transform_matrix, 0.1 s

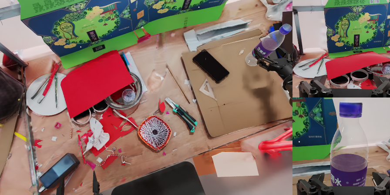R 632 -599 113, 93 -15 -34, -17 -99 -1, 89. L 409 201 179, 95 -16 -28, -17 -99 1, 89. Camera 388 2 772, 29 -11 -95, -33 -94 0
right matrix: 0.333 -0.166 0.928 0.632 -0.063 -0.986 -0.154 -0.599 0.941 -0.007 -0.339 0.113; gripper: 0.089
left matrix: 0.278 -0.167 0.946 0.409 -0.034 -0.986 -0.164 0.201 0.960 0.013 -0.279 0.179; gripper: 0.089

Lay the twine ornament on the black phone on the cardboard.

right matrix: 0.341 -0.171 0.924 0.588 -0.059 -0.985 -0.161 -0.588 0.938 0.000 -0.346 0.131
